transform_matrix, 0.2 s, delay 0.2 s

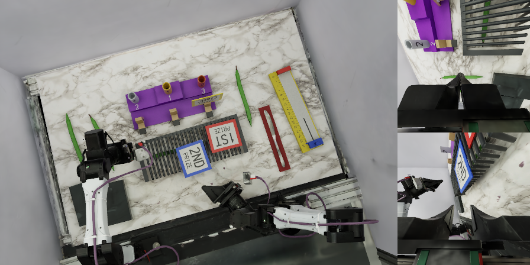R 165 -39 107, 83 43 -36, -23 -32 -92, 45. L 386 223 138, 23 -44 -87, -96 2 -27, 0. Camera 236 -21 1342, 11 -3 -99, -27 -96 0
right matrix: 0.514 -0.233 0.825 0.165 -0.842 -0.321 0.434 -0.039 0.163 -0.918 -0.361 0.107; gripper: 0.045
left matrix: -0.133 -0.964 0.231 0.386 -0.896 0.017 -0.443 0.223 0.423 -0.266 -0.866 0.138; gripper: 0.000

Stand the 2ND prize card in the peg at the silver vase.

right matrix: 0.302 -0.279 0.912 0.191 -0.953 -0.095 0.287 -0.051 0.007 -0.956 -0.294 0.083; gripper: 0.046
left matrix: -0.133 -0.960 0.246 0.379 -0.903 0.015 -0.428 0.230 0.408 -0.279 -0.870 0.147
